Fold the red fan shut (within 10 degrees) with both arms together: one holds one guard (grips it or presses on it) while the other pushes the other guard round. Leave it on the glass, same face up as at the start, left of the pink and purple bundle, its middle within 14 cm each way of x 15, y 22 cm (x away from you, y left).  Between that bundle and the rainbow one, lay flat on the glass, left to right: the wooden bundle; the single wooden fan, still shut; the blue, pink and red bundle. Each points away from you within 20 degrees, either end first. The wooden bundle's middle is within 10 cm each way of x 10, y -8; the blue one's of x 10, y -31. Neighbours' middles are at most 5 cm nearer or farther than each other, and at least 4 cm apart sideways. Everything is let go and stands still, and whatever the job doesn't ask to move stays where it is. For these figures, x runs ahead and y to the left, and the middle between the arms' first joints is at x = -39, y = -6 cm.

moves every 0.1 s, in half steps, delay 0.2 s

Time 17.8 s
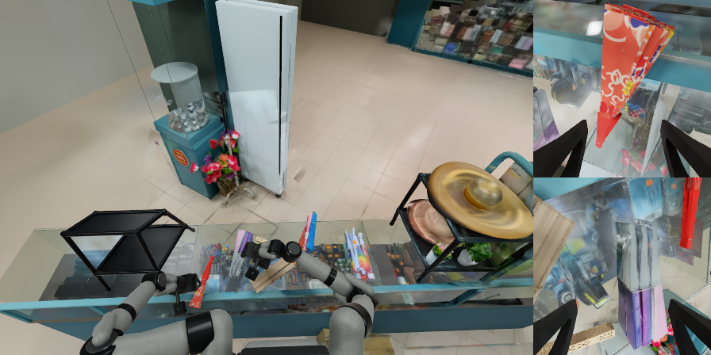C548 R480764370459591512414458528078e577729317 L416780349528592526405531495064e399681274

R628494573504498473500 L498494533504518523500
R628492573504498473500 L500492531502516524500
R625490573504498476500e511436514 L500490534504516523500
R625488573504498476500e501438517 L498490535505516525500
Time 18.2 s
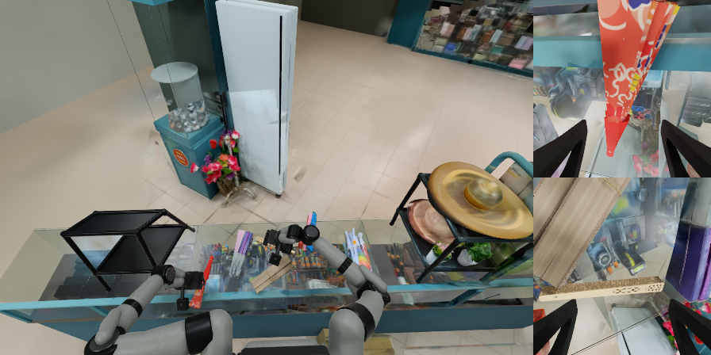C548 R506765385476596513407474526078e583719318 L419781352520595522402519507064e398686276

R623484577506498476500 L497490531505514522500
R617484575506496476500 L496490529504512517500
R607500573505498478500 L489488527504510517500
R591510570506496479500 L486488527506506516500
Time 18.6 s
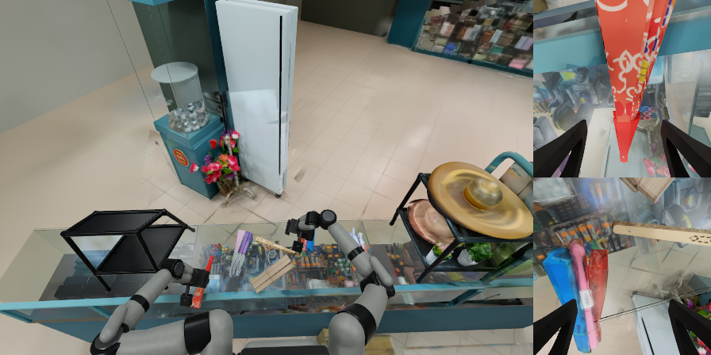C548 R534765400494599514404491525078e583710321 L422782354512597519402509518064e398691279

R542534541505496491500 L484486524505502512500
R496550514 L481486521505500509500e497508500
R473532502499496506500 L478486521506500508500
R483512498 L479494509504498507500
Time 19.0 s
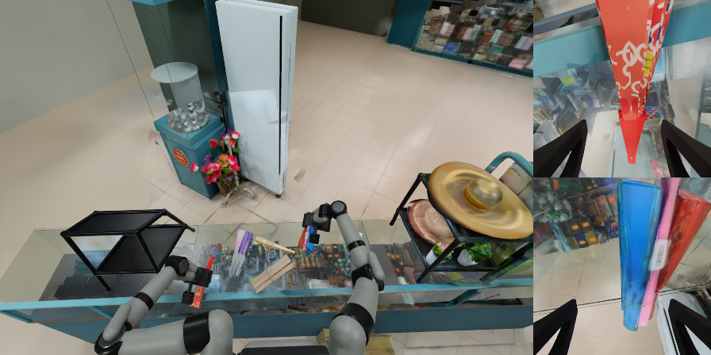C548 R553770411507598517403503525078e576708326 L424782356509598519403505522064e398694281

R491492505 L482500500501498507500
R491486508 L481494505502498506500
R489488506 L484492508
R492490506 L491494508
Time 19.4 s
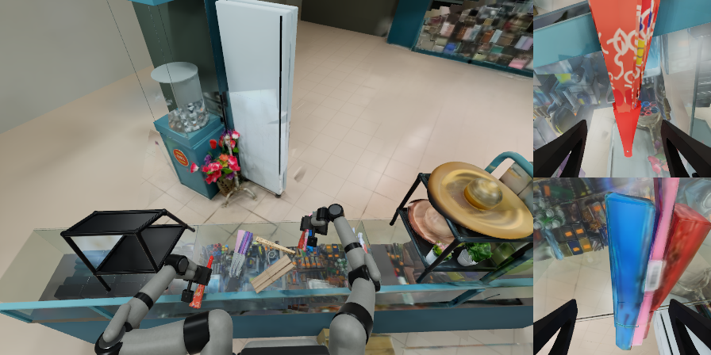C548 R551775410506599515403502524078e575711326 L423782357507598520403503523064e398694281

R493492504 L495494507
R494496502 L495496504
L495498504
L497498503
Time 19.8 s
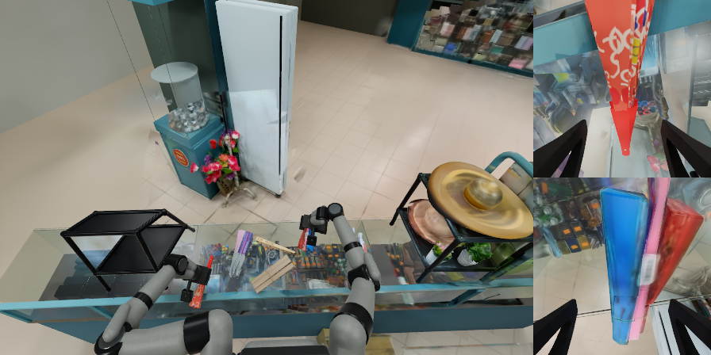C548 R551774411506598516403502523078e574710326 L422781358507598520403502522064e398694281

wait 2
R491514508500504500507 L499518498500498503500
R481526518500508500507 L499534496500494503500
R482548512500506500505 L505544493
R487562506 L511548488499496498500
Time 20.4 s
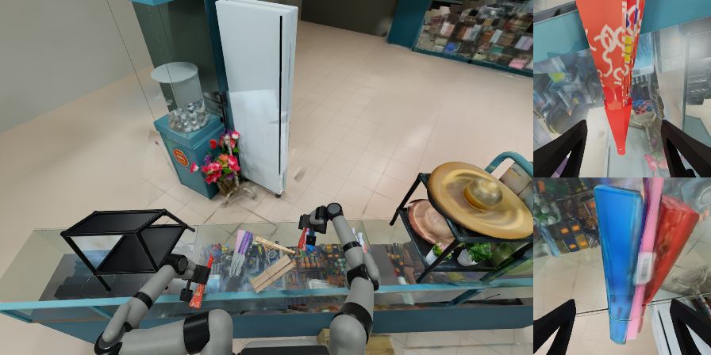C548 R549775412506598517403501524082e573711327 L421782359504598521402499521064e398695281

R499566498 L510536490
R504564492 L508524494
R499534496 L504516499
R499514498 L506514498
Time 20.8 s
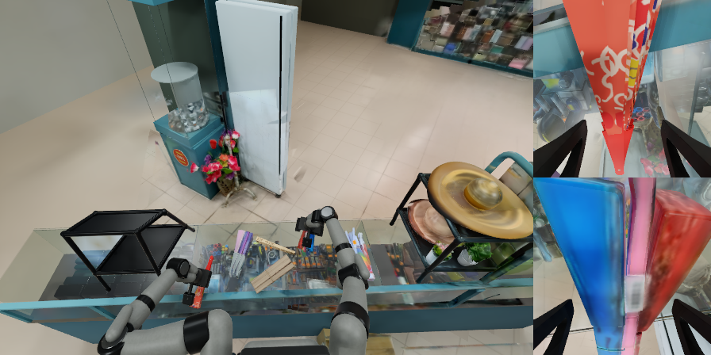C548 R548785414506598518403501526085e567714329 L421788357503598521402499519064e398698281

R502504499 L509512498
R504502499 L509512498
R506502498499502498460 L506510498500498497460
R506504498499502498460 L506510498499498498460
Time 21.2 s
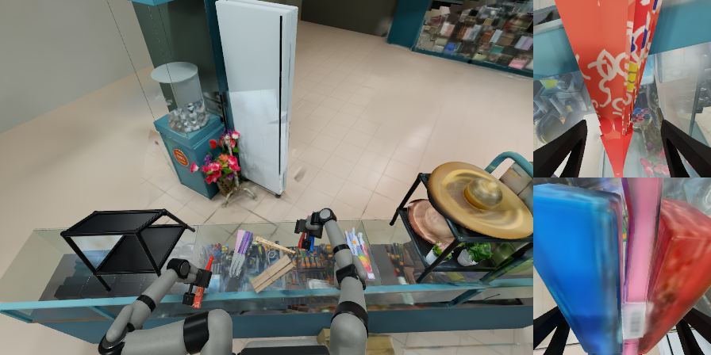C548 R547788414505598517403501526085e566715329 L421789357503598521402499519064e398699281

R504504499499500498460 L505508496499500498460
R506504498499500498460 L507508496497500497470
R502502499500500500460 L509506495497500497477
R502500499500500500460 L506506495497500497477
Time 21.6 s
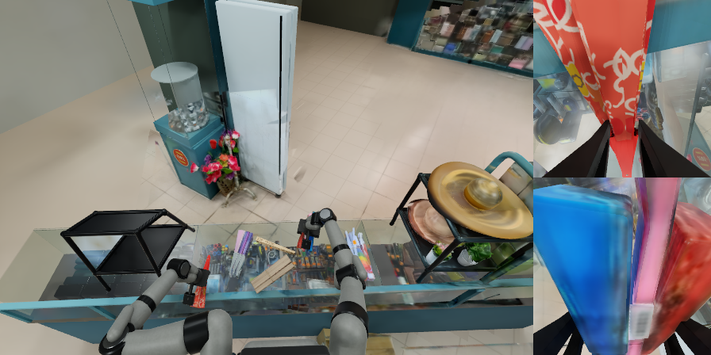C548 R547788414506598517404501526059e566715329 L420789358502598522402498518024e398699281

L505506493499500498477
R500480500 L506480495
R501462502 L505456493
R505448503 L499460498
R508438506 L490472510
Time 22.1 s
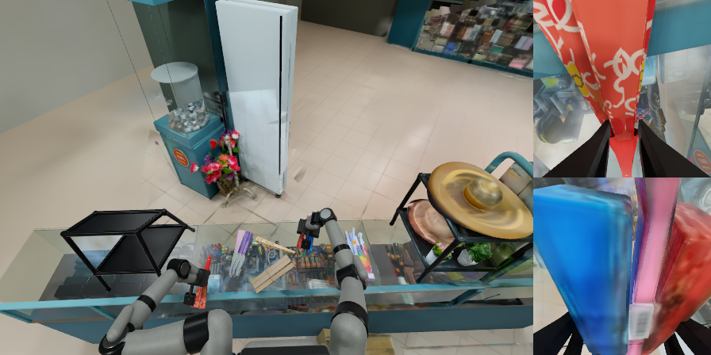C548 R546787413504599516404500527059e566715329 L422789357504598520402501518024e398699281

R505458506 L494488505
R507482505 L495492504
R506498501 L495490507
R504500499 L495490507
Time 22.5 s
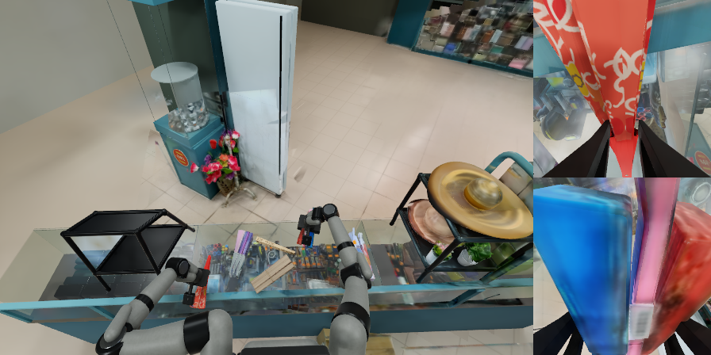C548 R546778414504599516404499526059e569712329 L422786356504598520402501518024e398696281

R504500499 L497492505
R503498500 L497492505
L498494504
hold
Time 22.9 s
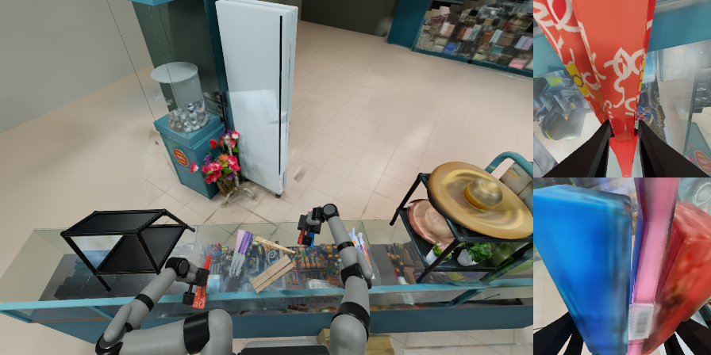C548 R547778413505599516403500526059e569712329 L422785357504598520402500518024e398695280

hold
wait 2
R501472502 L501484504
R503446500503500500490 L502466509
R530444467504486502490 L505468547
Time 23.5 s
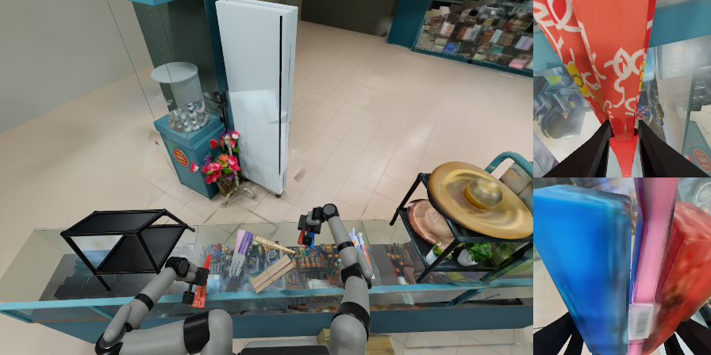C548 R547778413505599516403501526059e571712328 L422784357503598520402500518024e398696281

R560462432503476500490 L511484579501498502490
R601496396499472496490 L528500609502494496490
R612518379497470497490 L539504616
R582552401496476501490 L536506613505498496490
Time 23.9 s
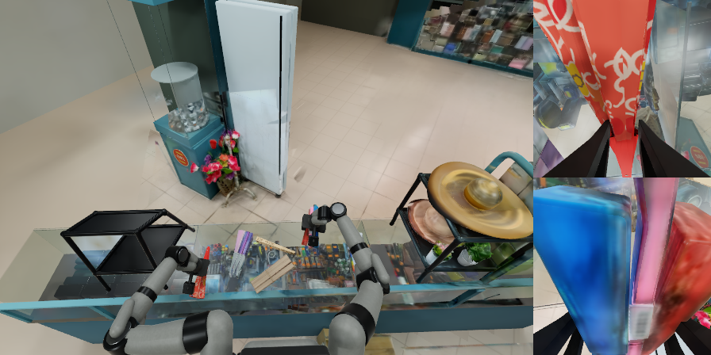C548 R552767405502598520401500513059e582709321 L422779367502598519401499516024e400701287

R556578433496484501490 L538512599
R522586467497492503490 L529532554
R499582480495496504490 L521544519
R493550498 L511540501e506498508
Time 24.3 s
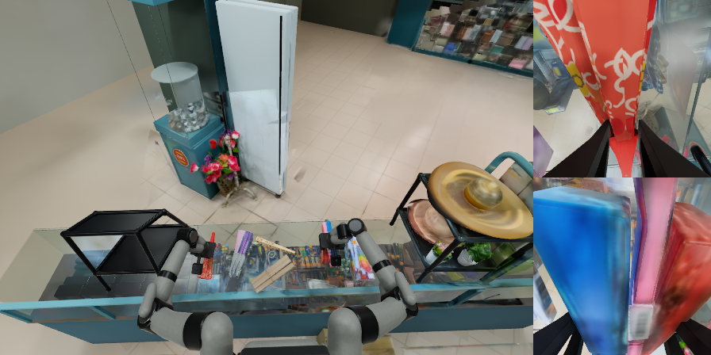C548 R568777389502598519400502498059e597712308 L425782386501598521401498514024e410713302

R486526501501500507490 L506536495e504490505
R494512502 L506520495
R496510501 L499502508
R490508500498500504524 L500508503502498499524
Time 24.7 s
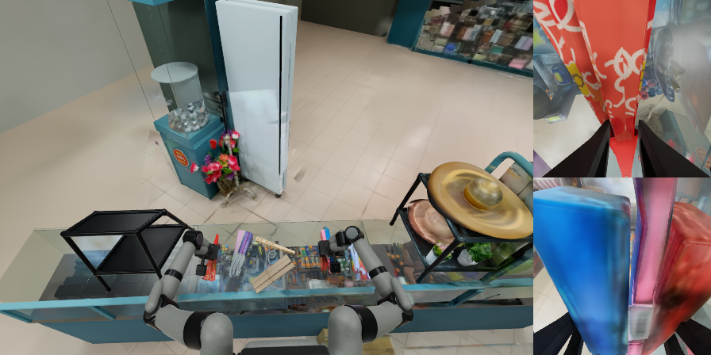C548 R568786387502598518400502497059e596719307 L427789387502598520401499516024e413715305

R491504502501500504524 L500510500499498498524
R491504502501500504522 L503508500499500498521e503492503
R496502501500500503505 L504508499499500498505e501492502
R496504498e500494503 L507504502
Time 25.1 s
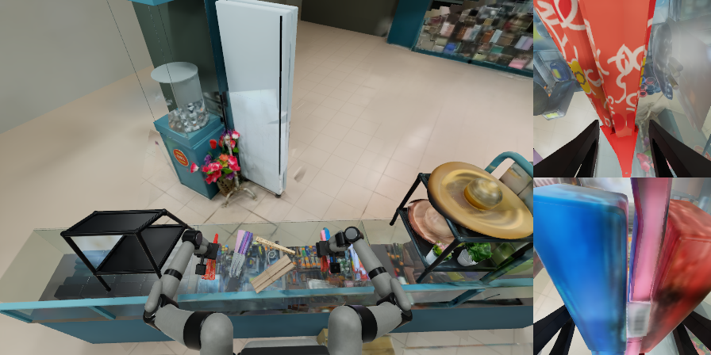C548 R567787387501598519400502497079e596720307 L426789387502598520401499514044e413714305

R497504500 L507502502
R497504500 L504506499
R503502500 L503504500
hold
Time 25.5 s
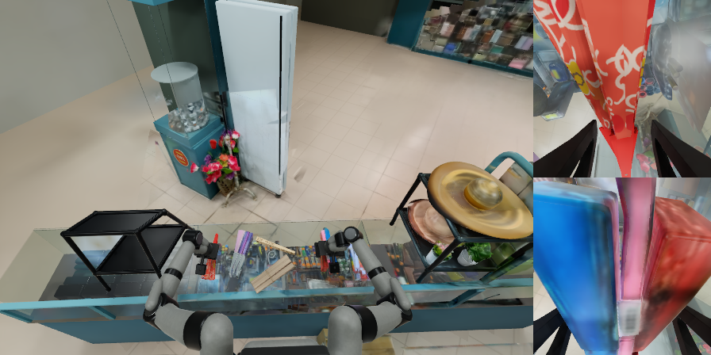C548 R566787387500598519400501496081e596719307 L427789388502598520401499515046e413713306

hold
hold
hold
hold
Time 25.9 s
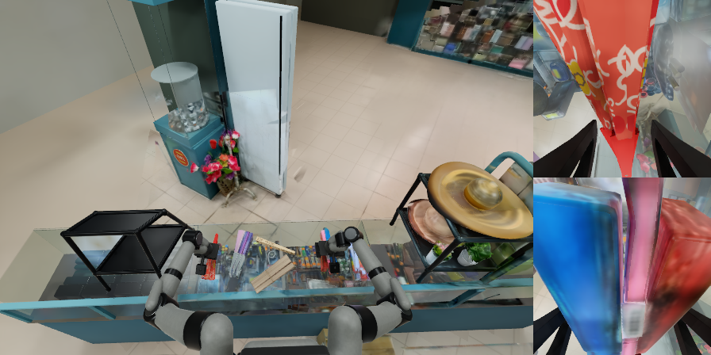C548 R567788387500598518400500496081e596719307 L427789388503598520401500514046e413713306

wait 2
R500472500 L500464500
R500444500 L500430500
R514402501 L515400503501490504500
R522376498 L532390510501478504500
R556392477 L570428512500462503500
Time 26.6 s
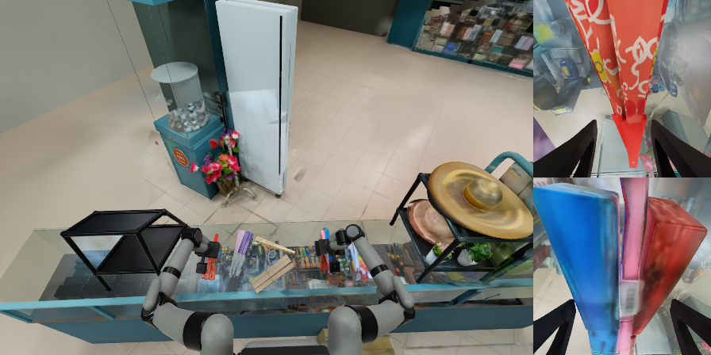C548 R566781386498599517400498497081e597714306 L429782387504598519401502513046e413710306

R591418456503500495500 L594470516500448503500
R613452435 L605496511496442501500
R612466428 L617496512496442501500
R587476439 L629488515499444498500
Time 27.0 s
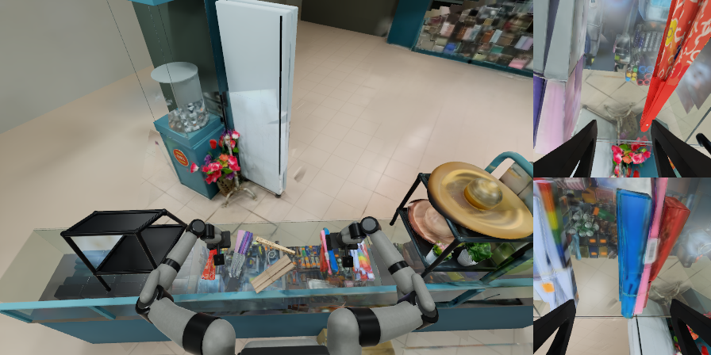C548 R577761382498598520400499497081e604699300 L444771390497598519402501481046e413700307

R572486449 L630492512497444500500e543540537
R535496471 L629498508494444499500e557546544
R514502486 L634504506493444495500
R500502497 L635506503495446497500
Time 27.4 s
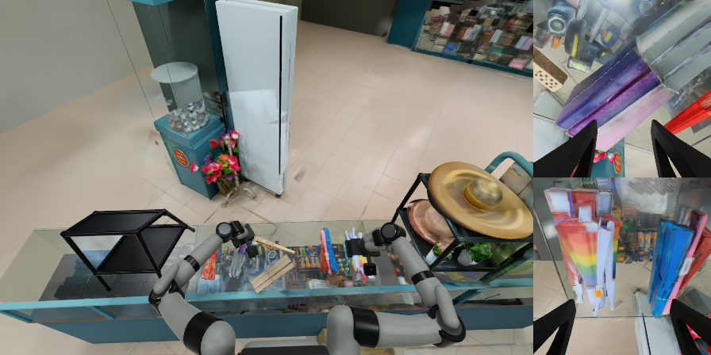C548 R592756372499598519400499498081e610690289 L468769394489598515420500441046e421704314

L633504504495444497500
L619518503495450497500e612508548
L609528503495456497500e614498541
L565544503497476500500
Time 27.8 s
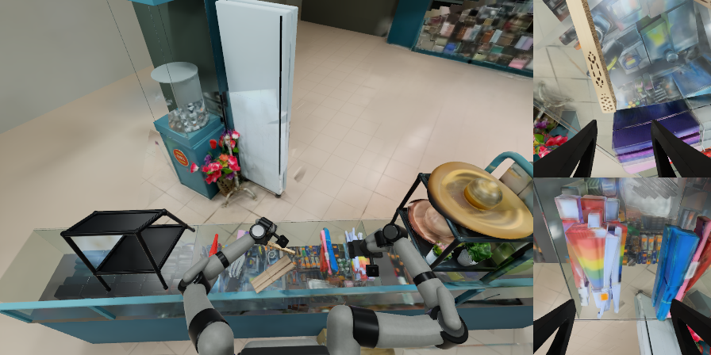C548 R594756371499598519400500498081e610689288 L493771397487599508451500413046e438711324

L532552504500494497500
Re497490500 L504540499
Re497490500 L495528491e503500500
R496496501 L499504496e501490502
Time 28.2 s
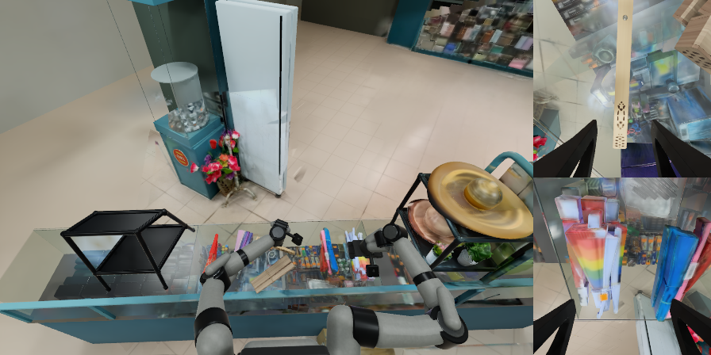C548 R594756370500598518400501497081e610689288 L505778398487599505465500406046e452712328

R498494504 L498496501
hold
hold
hold
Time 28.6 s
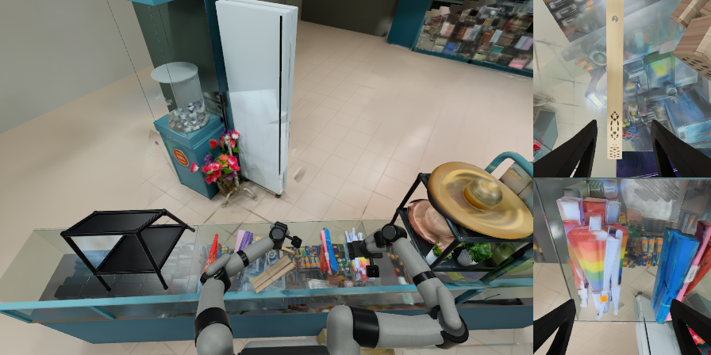C548 R593756370500598518400501497081e610688288 L504781397486599504465499406046e453713328

hold
hold
hold
hold
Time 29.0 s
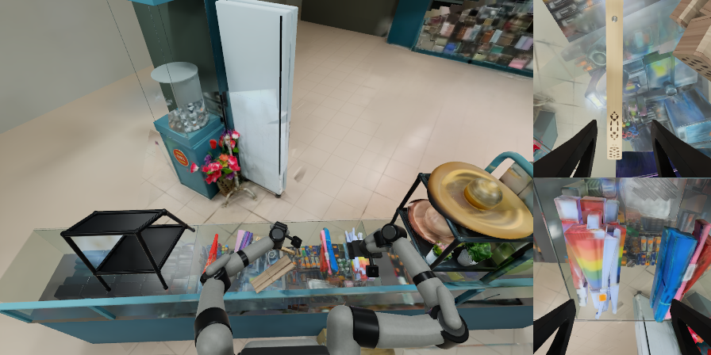C548 R593756370500598518400500497081e610688288 L504781397487599504465499406046e453713328

hold
L495514512500498500494
L489528525500498500493
L491542518
L503548503e523506502
L510534497e521498503
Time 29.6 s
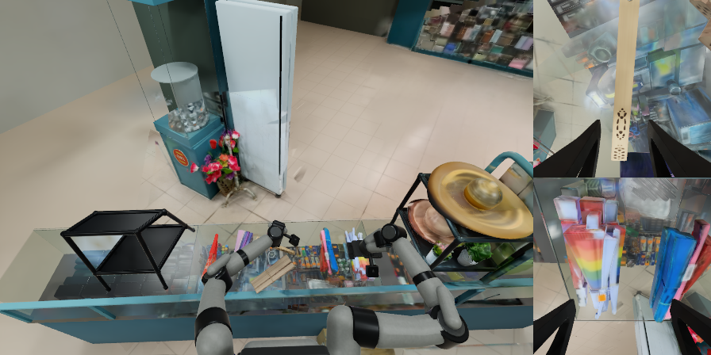C548 R593756370499598518400500497081e610688288 L502784400486599504466499406040e454713328

L507520496
L507500505501500502460
L507498502501500502460
L503498500501502502475
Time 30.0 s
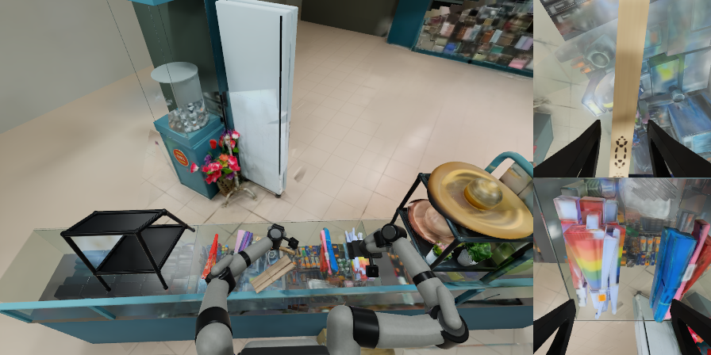C548 R593756370499598518400500497081e610688288 L502791400487599503467498406032e457714328

L503498500501502502485
L501498502501500502485
L501498502501500502485
L503480500
